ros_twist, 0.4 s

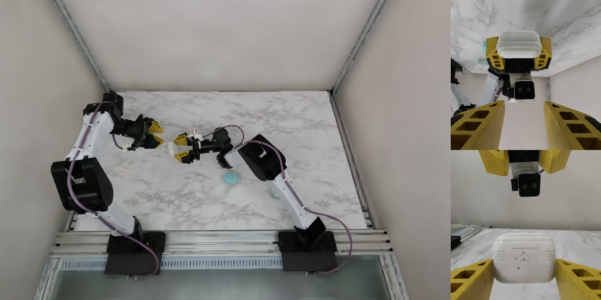R 334 183 113, -17 98 9, 98 17 -3, 59. L 334 218 205, 18 -73 -66, 97 22 1, 39. Camera -167 -6 951, 51 -1 -86, -1 -100 1

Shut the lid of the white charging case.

right_twist: {linear: {x: -0.015, y: -0.007, z: -0.042}, angular: {x: -0.64, y: -0.13, z: -0.01}}
right_gripper: {position: 0.054}
left_twist: {linear: {x: 0.001, y: -0.001, z: 0.011}, angular: {x: 0.00, y: 0.00, z: 0.00}}
left_gripper: {position: 0.040}
